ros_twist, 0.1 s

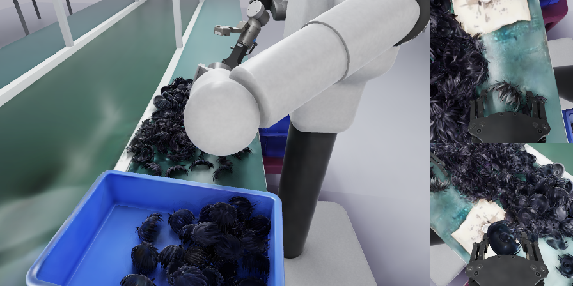R 250 -303 116, 46 41 -79, 68 -74 1, 57. L 235 -41 38, -9 -47 -88, -98 20 0, 71. Camera 229 689 537, 5 -81 -58, -100 -5 0

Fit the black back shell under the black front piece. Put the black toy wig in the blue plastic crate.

right_twist: {linear: {x: 0.000, y: 0.000, z: 0.000}, angular: {x: 0.00, y: 0.00, z: 0.00}}
right_gripper: {position: 0.050}
left_twist: {linear: {x: 0.002, y: -0.007, z: -0.018}, angular: {x: 0.00, y: 0.00, z: 0.00}}
left_gripper: {position: 0.072}
